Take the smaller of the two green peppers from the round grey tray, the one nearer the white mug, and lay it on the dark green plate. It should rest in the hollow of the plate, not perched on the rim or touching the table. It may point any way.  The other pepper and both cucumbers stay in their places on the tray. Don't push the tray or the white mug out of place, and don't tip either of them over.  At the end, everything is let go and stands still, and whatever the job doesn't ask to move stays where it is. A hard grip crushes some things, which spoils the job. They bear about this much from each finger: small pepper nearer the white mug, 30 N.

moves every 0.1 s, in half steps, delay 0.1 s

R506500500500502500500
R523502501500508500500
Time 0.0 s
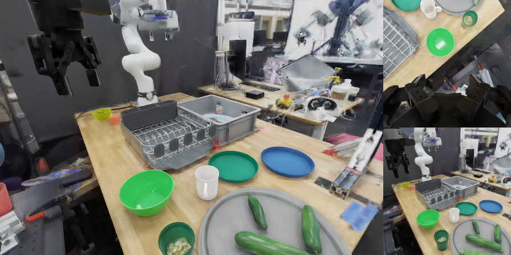C526 R442522343502600500490500400085

R549508504500518500500
R578514507500528500500
R604522510499538502500
R626532508501544503500
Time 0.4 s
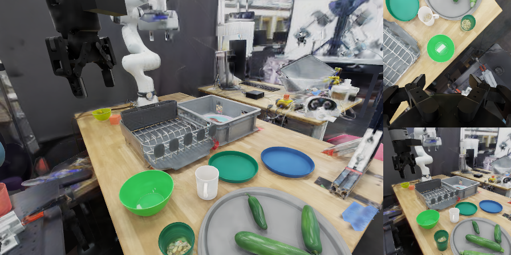C526 R452523344502600500478501402085

R643546508501552503500
R654562505502556501500
R664578502499560502500
R670596498499562502500
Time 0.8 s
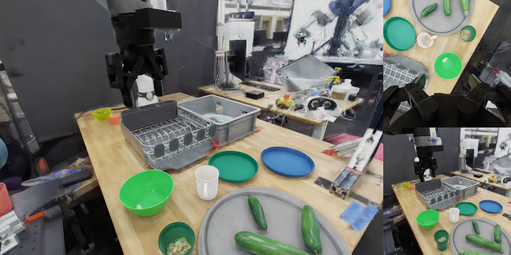C526 R478532346501600500448501414085

R668612495499564502500
R663626491500566500500
R654638488501564503500
R642648484501562503500
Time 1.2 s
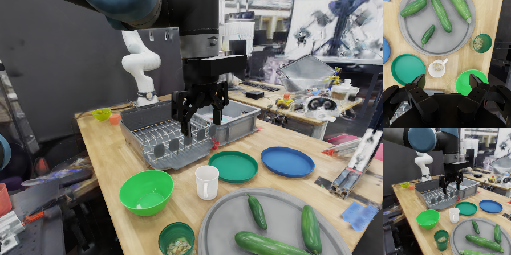C526 R505549345501600500422501437085

R627652481501560503500
R610650480499556502500
R591642480499550502500
R573630482499542502500
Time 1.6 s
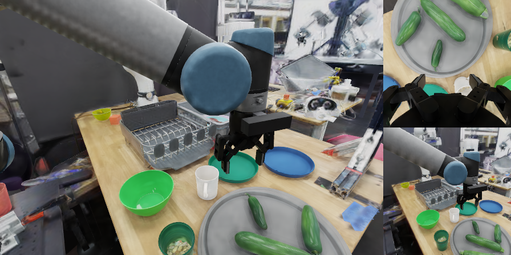C526 R531578342500600500403500474085

R554610482500536500500
R539586485500526500500
R520554490499516502500
R508526494499508502500
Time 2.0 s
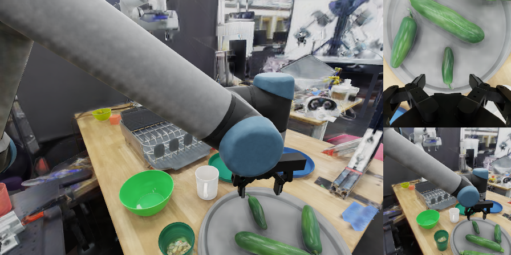C526 R541595340501600500400501494085

R501510496
R499506497
R497506497
R497504497
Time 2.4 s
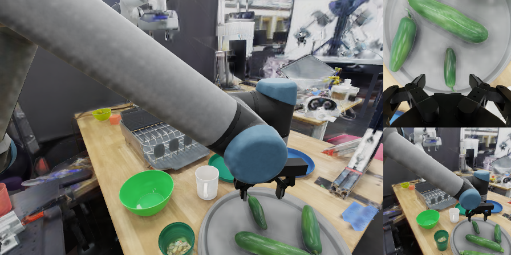C526 R542598339500600500400500497085

R497504497
R496504499
R498504499
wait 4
R496508499500500500470
R496514499500500500470
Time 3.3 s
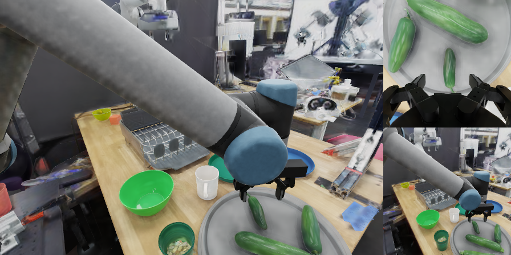C526 R542598339500600500400500497085

R495520496500502500470
R497518497500502500485
R495516496
R497514497
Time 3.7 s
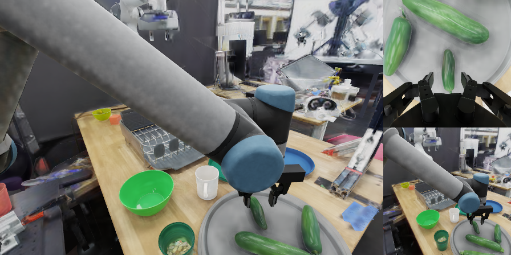C526 R541601339500600500400500498054

R497512497
R498512499
R500510500
R500510500
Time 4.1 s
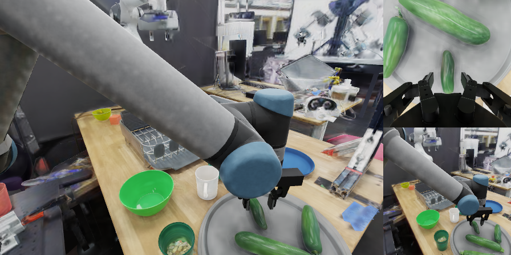C526 R541603338500600500400500498054

R500510500
R499508502
R500508500
R500508500
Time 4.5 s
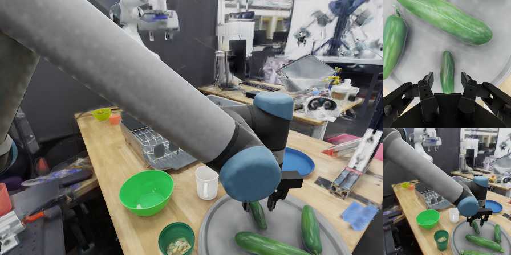C526 R541605338500600500400500498054

R499508502
R499508502
R499506502
R499506502
